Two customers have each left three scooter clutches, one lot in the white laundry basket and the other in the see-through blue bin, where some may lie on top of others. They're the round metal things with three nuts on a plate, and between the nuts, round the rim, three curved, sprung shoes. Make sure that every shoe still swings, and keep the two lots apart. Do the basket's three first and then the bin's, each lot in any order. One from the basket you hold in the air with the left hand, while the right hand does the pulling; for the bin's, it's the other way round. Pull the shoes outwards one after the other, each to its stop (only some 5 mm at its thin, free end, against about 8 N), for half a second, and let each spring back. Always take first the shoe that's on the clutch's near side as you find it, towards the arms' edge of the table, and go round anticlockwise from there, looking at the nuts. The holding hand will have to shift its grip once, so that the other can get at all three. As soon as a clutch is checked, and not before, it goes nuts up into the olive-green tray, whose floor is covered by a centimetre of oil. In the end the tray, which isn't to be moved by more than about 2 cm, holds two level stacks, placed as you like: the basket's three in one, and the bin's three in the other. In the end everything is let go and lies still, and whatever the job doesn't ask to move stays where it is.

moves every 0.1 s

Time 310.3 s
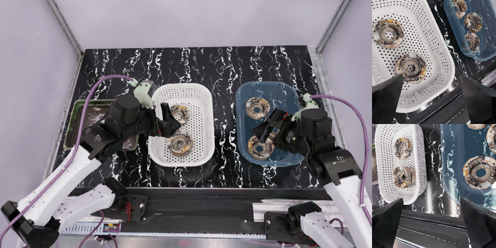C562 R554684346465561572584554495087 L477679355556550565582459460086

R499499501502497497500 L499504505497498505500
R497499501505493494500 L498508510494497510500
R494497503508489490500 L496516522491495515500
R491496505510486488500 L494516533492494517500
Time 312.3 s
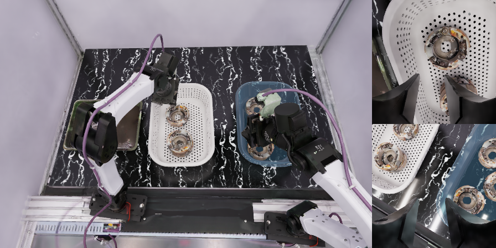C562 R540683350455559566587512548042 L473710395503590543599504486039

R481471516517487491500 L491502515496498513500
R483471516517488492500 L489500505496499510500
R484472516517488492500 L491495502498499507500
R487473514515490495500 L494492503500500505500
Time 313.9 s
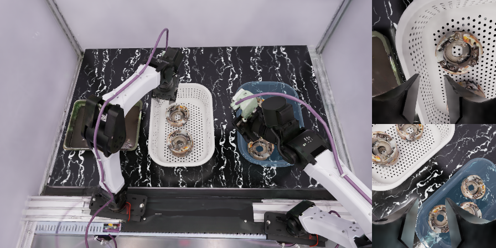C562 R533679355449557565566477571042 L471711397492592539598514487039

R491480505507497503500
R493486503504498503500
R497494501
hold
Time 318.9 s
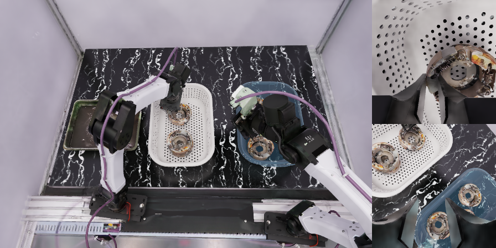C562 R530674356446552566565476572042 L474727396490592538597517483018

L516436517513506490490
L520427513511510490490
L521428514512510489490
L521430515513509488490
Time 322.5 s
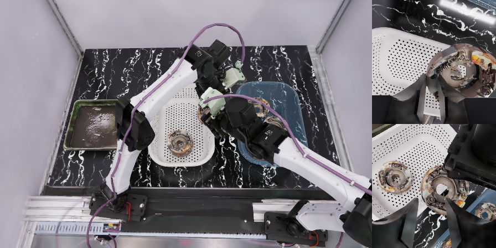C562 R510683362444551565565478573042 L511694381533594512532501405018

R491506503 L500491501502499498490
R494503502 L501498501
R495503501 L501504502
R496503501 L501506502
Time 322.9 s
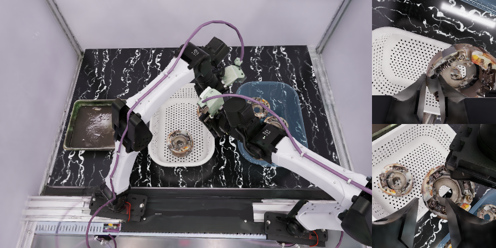C562 R509683362443550566566479572042 L511691380535593514532502405018

R497504501 L501506502
R497505500 L501506502
R498505500 L501506502
R499506500 L501506502
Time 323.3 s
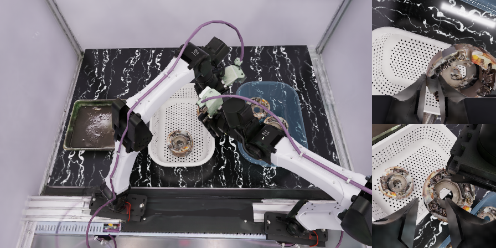C562 R508683362443548567566478572042 L511691380535593514532502405018

R501507500 L501506502
R502507499 L501505502
R501504499 L501505502
L501505502
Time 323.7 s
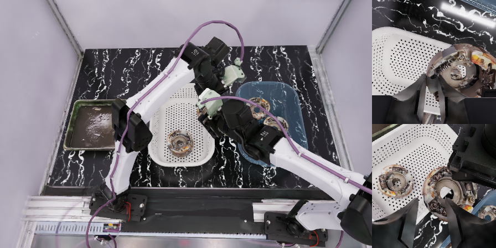C562 R508685362444549567566478572042 L511691380535593514532502405018

L500505502
L500505503
L500505502
L501504502
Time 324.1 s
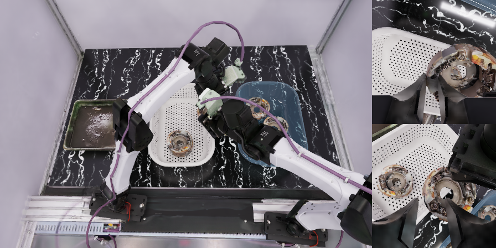C562 R508685362444549567566478572042 L511693381534593513532502405018

hold
hold
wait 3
R495502503500499500500
R490504506500498500500
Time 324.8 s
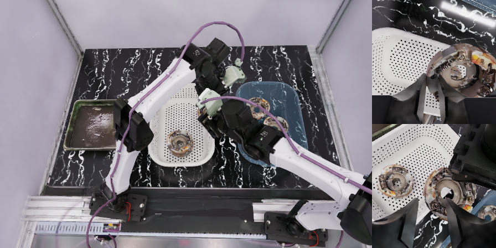C562 R508685363444550566566478572042 L512693381534593514532502405018

R488508509
R488505510
R489499509503498503500
R490494509504498503500
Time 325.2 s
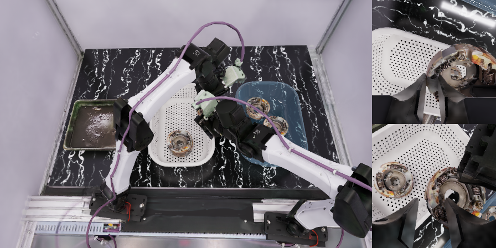C562 R506690365445552565565478572042 L512693381534593514532502405018

R491493508504498503500
R492497507503498502500
R492498507502498502500
R492498508503498502500
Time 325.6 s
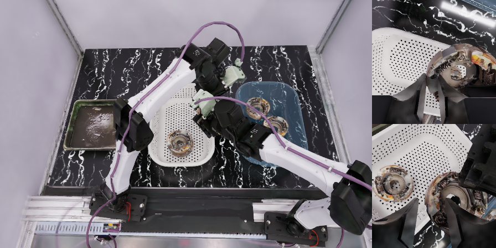C562 R505692366445552565565478572042 L512693381534593514532502405018

R493497507503498502500
R495494506503498502500
R496493504503498502500
R497493504502498502500
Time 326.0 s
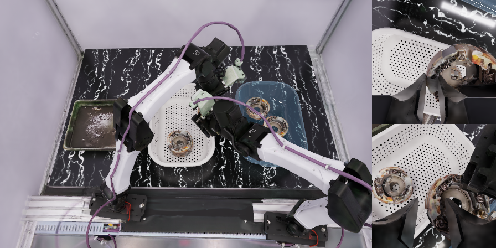C562 R504692367445551566566478572042 L512693381534593514532502405018

R497493503502498502500
R498494503502498501500
R498494503
R499495503
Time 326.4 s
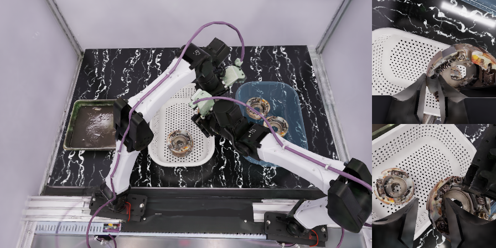C562 R503692366443550565565479573042 L512693381534593514532502405018

R499495503
R499496502
R499496502
R500497502
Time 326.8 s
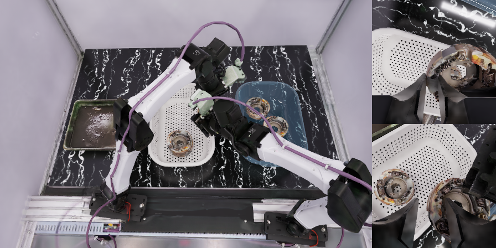C562 R503691367442550565564478574042 L512693381534593514532502405018

R500497502
hold
hold
hold
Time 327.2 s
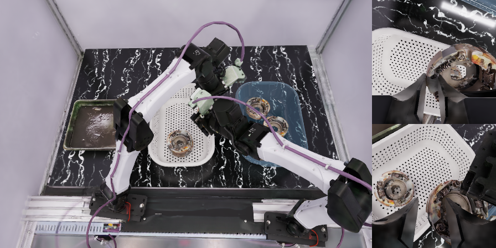C562 R502690367442549565564478574042 L512693381534593514532502405018

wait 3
R502501500
R503502501
R503502501500500499460
R502502500500500499460
R500502498500500499473
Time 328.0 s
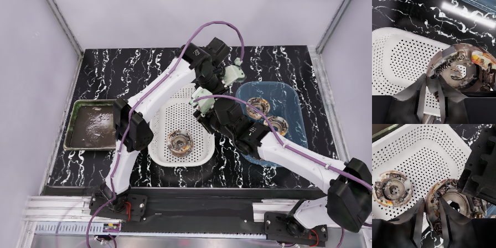C562 R503690368443549566565478573024 L511693382534593514533502406018

R500502498500499499477
R500502498500499499477
R500502498500499499477
R500502498
R500502498
R500502497500495499490
R500502496500490499490
R498502493500484499490
R497502491500480498490
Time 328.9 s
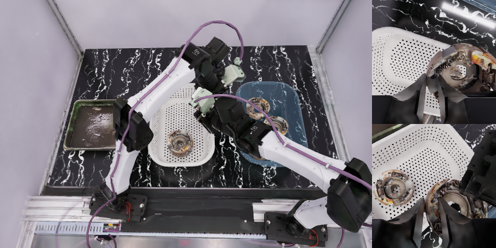C562 R503690368438549562560478577024 L511693382534593515534502406018

R498502491500481499490 L500500497
R499502491500484499490 L500500497
R499502491500488499490 L501500496
R498502490500490498490 L500500494499503501490
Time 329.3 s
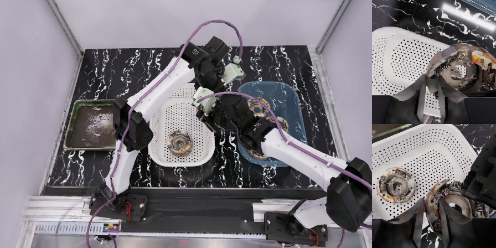C562 R503690368433549556553479582024 L511693383534593516536503407018

R498503490501491498490 L500501494499504501490
R498502490501492498490 L500501494499504501490
R498502491501492498490 L500500495499503501490
R498502491500493499490 L501500495499503500490
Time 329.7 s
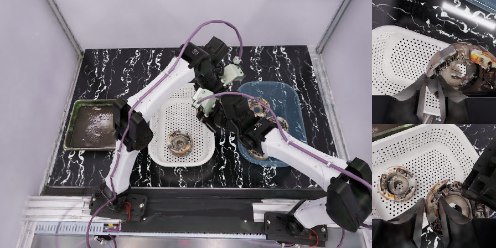C562 R503690367431549553549478584024 L511693382533593515535502406018

R499501493500495499490 L502500496
R499501495 L503499498
R499501497 L503499499
R500501498 L503499499
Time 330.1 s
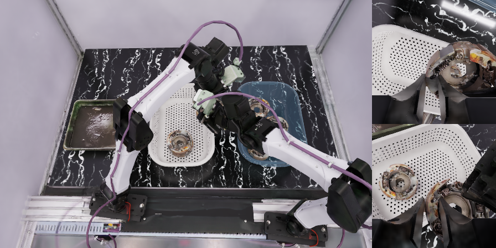C562 R503691366431550552547477585024 L511693381533593514534502406019

L502499500
L502499500
hold
hold
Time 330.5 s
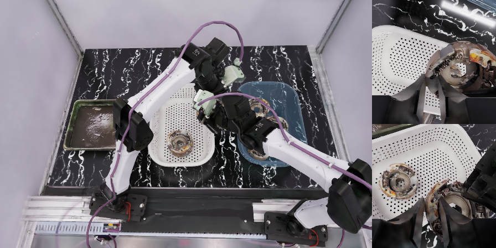C562 R503691366431550552547477585024 L511693381533593514534502406019

R499500501500506501490
R500500503500512501490
R501500506500519501518
R502500508499524501518
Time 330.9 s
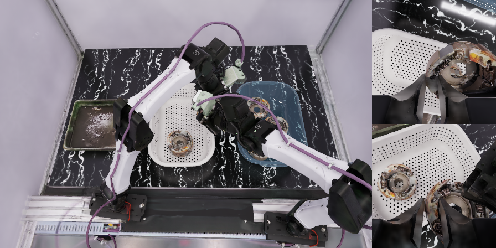C562 R503691366433550555550475583032 L511693381534593512529502404019

R503497506499521501517 L499500501500496500490
R507493506498520503500 L498500503500494500490
R512484501497518504500 L498500505500492500490
R514475494497517505500 L498499505501492500490
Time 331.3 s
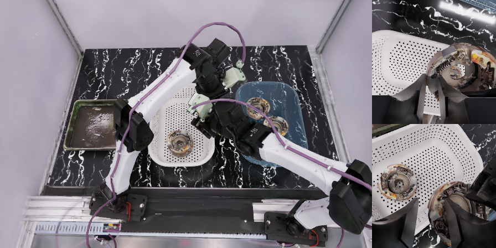C562 R502691364437551559554474580041 L512693380535593511528501404018

R519471493495522509500 L497499506501489500490
R522471497493527512500 L495500506501487501490
R527477504490533515500 L493499506501485502490
R530483509488536516500 L491496507502484502490
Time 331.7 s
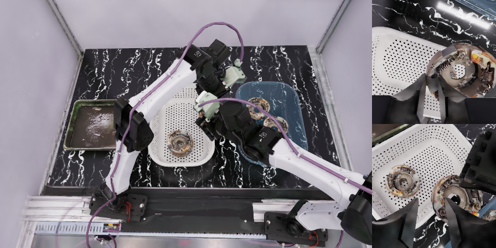C562 R506685360441549564564481574041 L512694380534593512538498407018

R533486513488537516500 L489495508503484502490
R535485515488538517500 L488495508503483502490
R536485520488538517500 L487494508503483503490
R537485523488539518500 L487493510503483502490
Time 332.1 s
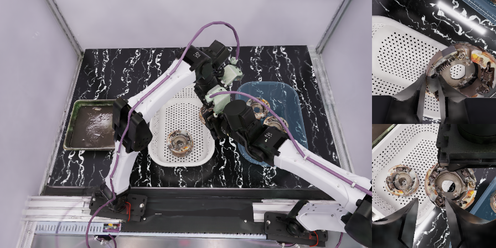C562 R512684361450552570580496560041 L511695380531594515550498413018

R534487527488540518500 L487494510503483502490
R531491527488539517500 L486494510503482502490
R527495527489538515500 L487494509504483503490
R523501527489535513500 L487493510504484503490
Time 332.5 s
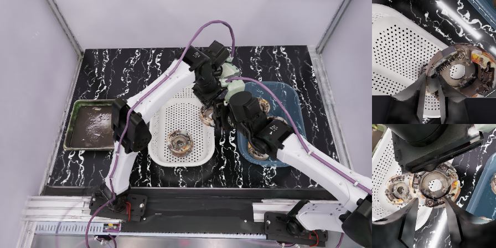C562 R518682366461554574591511540041 L510695380527594518561498421018

R521504525490533511500 L488494511504486502490
R518502520493527508500 L489494510504490502490
R517498519494526508500 L489494509504491502490
R516497519495526508500 L489493510504491502490
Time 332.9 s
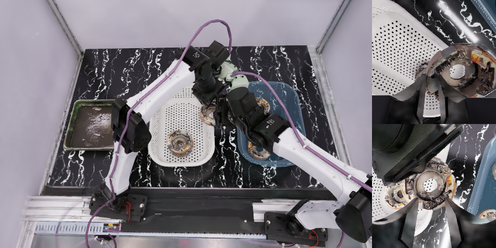C562 R520685368467559574594519527041 L510695381525595520567498426018

R515497521495527508500 L488494510504490503490
R516500521495527507500 L488493510504490503490
R515500520494527506500 L488493510504490503490
R515500519495527506500 L488493509504490503490
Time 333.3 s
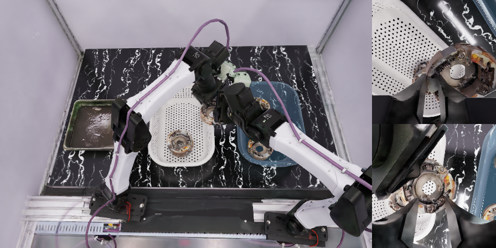C562 R521686370472562573596524516041 L509695381524595522572498431018

R515497517497524504500 L489493509504492503490
R516497515499521503500 L489493509504494503490
R516496514500519502500 L490493508504496502490
R515494514501518502500 L490493508504497502490
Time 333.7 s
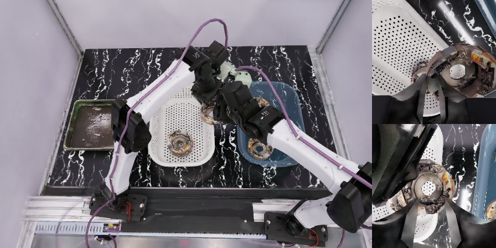C562 R521687371475565572596526510041 L509695381522595522574498433018

R514494515502517502500 L490493509505497502490
R514494515502517501500 L491493508504497502490
R513495513502515501500 L492494506503498502490
R512496510502513500500 L496496504
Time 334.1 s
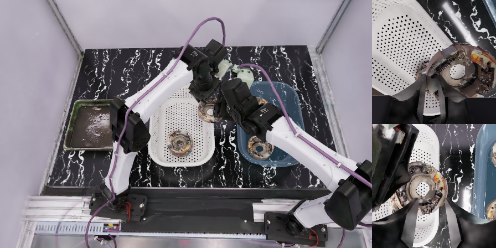C562 R522686373480564574596527503041 L507694383520595525576502435018

R510498506502510500500 L499497502
R507498504501507500500 L502497501
R504499502501504500500 L503497501
R502500501 L504497501
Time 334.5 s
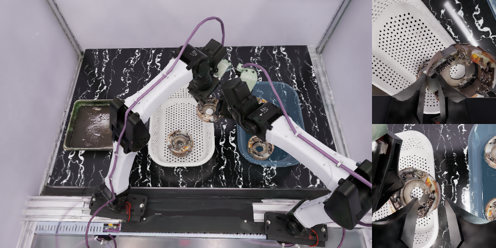C562 R524686374485563576596528495041 L506693383519595526576502435018

L503499501
L503500501
L502501500
L502501500
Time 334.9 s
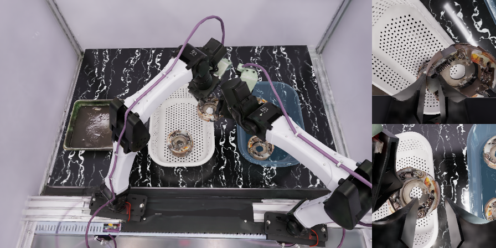C562 R525686374486563576596528495041 L506693383520594527576502435018

L502502500
L501503500
L501503500
L500503500
R499507502500500501500 L500503500
R498513505500501502500 L500503500
R498513505 L501503500
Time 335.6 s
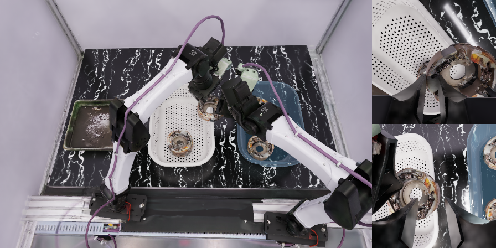C562 R525686375486562577596528495041 L506692383520594527576502435018

R497517506 L501503500
R496517507 L501503500
R496517507 L500503500
R496517506 L500503500
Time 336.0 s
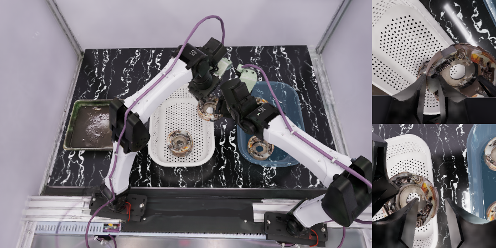C562 R525689377487562577596528493041 L506692383520594527576502435018

R496514504 L501503500
R495513504 L501503499
R495513504 L501503500
R495515505 L500503500
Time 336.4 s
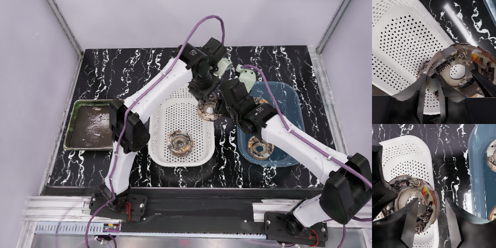C562 R524691379487562577596529493041 L506692383520594527576502435018

R496514503 L500503500
R497512501 L501503500
R498508500 L501503499
R498507499 L500503500
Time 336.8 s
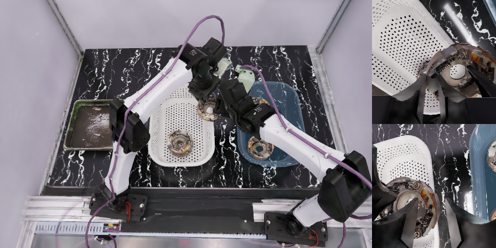C562 R524692379487562577595529493041 L506692383520594527576502435018

R498508499 L500502500
R498508498 L500503500
R498507498 L501502500
R498504499 L501502500
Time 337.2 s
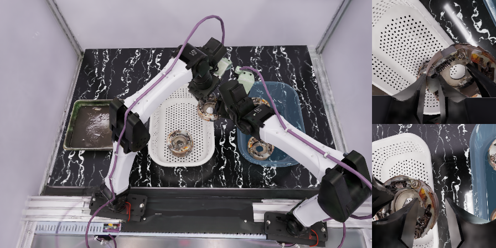C562 R524694379486563577595529494041 L506692383520594527576502435018

R498502500 L500502500
hold
hold
hold
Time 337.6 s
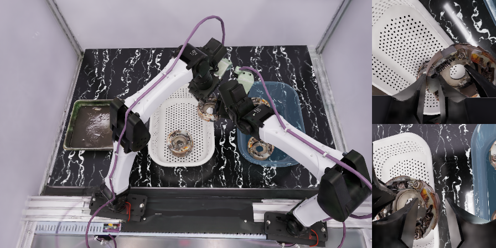C562 R523694379485563577595530494041 L506693383520594526576502435018

hold
R500500499499500500460
R500500499499500501460
R500500499499500501473
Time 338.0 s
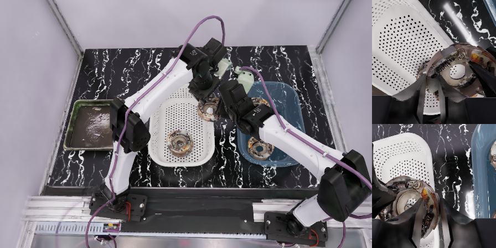C562 R523694379485563577595530494026 L507693383520594526576502435018

R500500498499500501475
R500500499499494501475
R501500500499489501475
R502500502500484501490
R503499502501481500490
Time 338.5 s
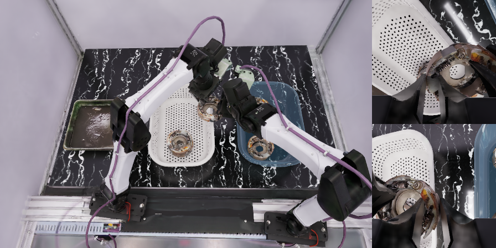C562 R524695380479564574595531501025 L507694384519595526576503436018

R502497500502482500490 L500498499
R501496499502484500490 L500498498
R501495497502488499490 L499498497
R500495496502491498490 L498498496
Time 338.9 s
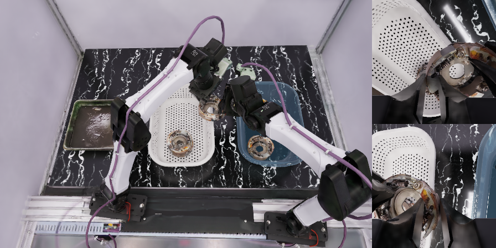C562 R524696382472563572594532509025 L507693384520594527578502437019

R500495495502493498490 L497498497
R499494495502493498490 L497498497
R500495495502493498490 L497498497
R500494495502494498490 L498498497
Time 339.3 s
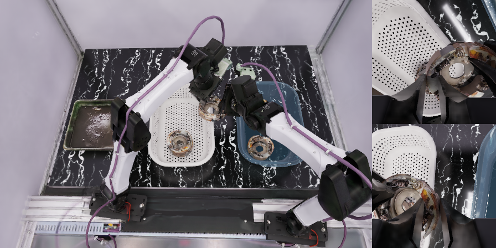C562 R525696382470563572594532511025 L507694384520594526577501437019

R500495495502495499490 L497498498
R499495497502497499490 L497498500
R498495498 L497498501
R497495499 L496498503
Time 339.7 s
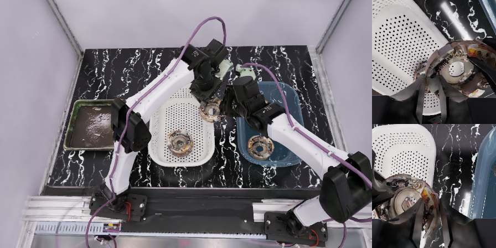C562 R525695381469563571594530514025 L508694382521595524576500435020

R498496500 L496498503
R499496500 L496498504
R496486502502506504490 L494503503501499503490
R493476503505512506490 L493508503500499504490
R492476502504518506490 L493508503500499504490
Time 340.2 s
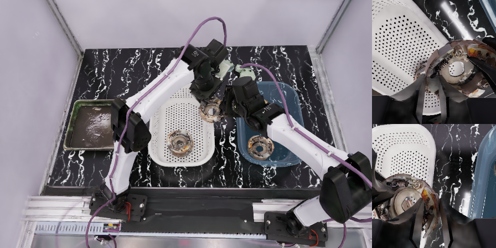C562 R525696380471563572595529513025 L508694382521595524574500433020

R492476502504524506490 L493508503500498504490
R494475505504522507490 L495507504499496502490
R496475509505519507490 L497507506499494500490
R497476512506515508490 L498507508498493499522
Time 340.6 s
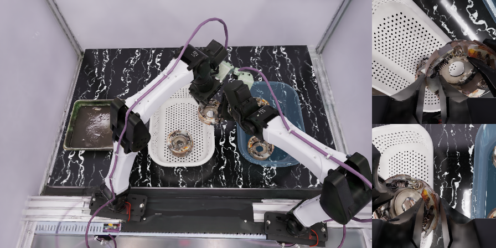C562 R524695377479565573596528503025 L507694380521595521571499430020

R496477513506513508490 L497508509498493499522
R496476514506512508490 L497503511498493499520
R494472517508512509490 L497499510499494501500
R494471519510512509490 L494490511499492502500
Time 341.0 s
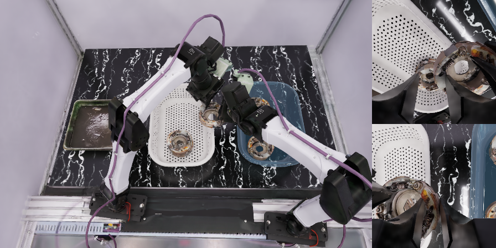C562 R524696376482567572597526500024 L506690382526594521572496431041

R494472519510512509490 L491482512499491502500
R495474516510516509490 L490492503496484501500
R495476512509519508490 L489510494491478501500
R497483504507520505490 L489524485487472500500
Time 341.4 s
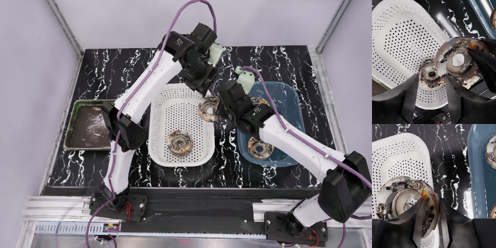C562 R523692378490563577595529490024 L503682384528592527577495437041

R500491498504520503490 L490516482490469495500
R505498494502521500490 L495507484494466491500
R509502492501522499490 L499503487496465488500
R511501493501522498490 L505508491495466489500
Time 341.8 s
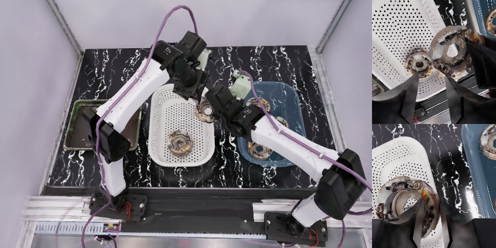C562 R522692375501563578593528476024 L498679377530591530589485456041

R512499494502520498490 L509517494493469491500
R513497495503518498490 L511523497492472493500
R513496498503515499490 L511524500493478496500
R514497498503515498490 L511522500493479496500
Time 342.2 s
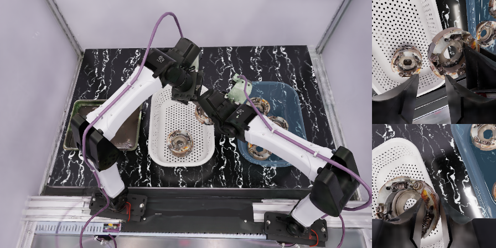C562 R522692372510564576590527465024 L498680375531589533594476475041

R513498499503515496490 L512520499493479495500
R513499498503516495490 L511521496493477495500
R513501497503515494490 L512520496492477494500
R515502496502515494490 L514519498493478494500
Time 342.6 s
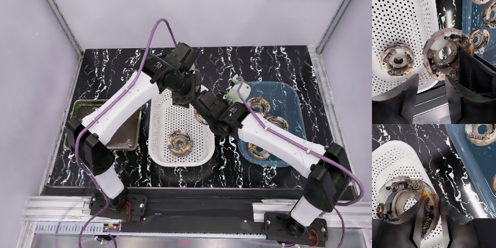C562 R521693371517565574586526457024 L498681373533588535594469489041

R517500498503513494490 L513518502494482496500
R518498499503510494490 L511519503494486499500
R518497501504508494490 L509519503494490501500
R517495501504507493490 L508520502494492502500
